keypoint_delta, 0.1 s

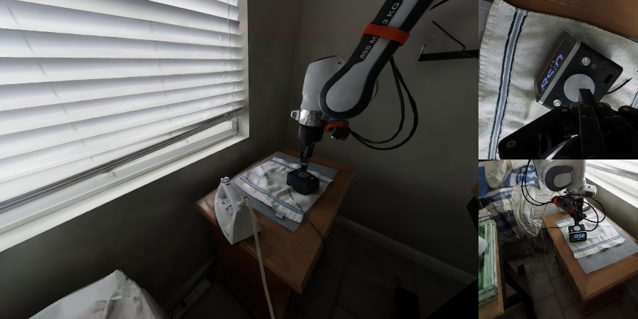R 230 324 510, 0 100 1, -50 1 -86, 0. Camera 433, -2 48 88, 100 4 0

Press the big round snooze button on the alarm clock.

R499500503500500504495500496
